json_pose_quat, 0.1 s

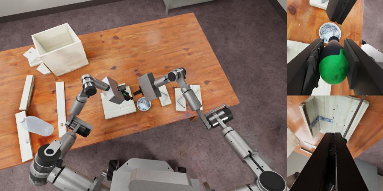R 462 124 202, -2 60 -80, -82 -47 -34, 0. L 437 177 201, 10 -56 -82, -85 -48 22, 25. Camera 52 52 1172, 38 3 -92, 10 -100 1
{"right": {"position": [0.462, 0.124, 0.202], "rotation": [0.279, -0.843, 0.434, 0.155], "gripper": 0.000}, "left": {"position": [0.437, 0.177, 0.201], "rotation": [0.232, 0.839, -0.455, 0.187], "gripper": 0.025}}

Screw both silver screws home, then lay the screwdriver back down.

{"right": {"position": [0.478, 0.131, 0.194], "rotation": [0.333, -0.895, 0.288, 0.070]}, "left": {"position": [0.446, 0.192, 0.212], "rotation": [0.214, 0.913, -0.322, 0.128], "gripper": 0.000}}
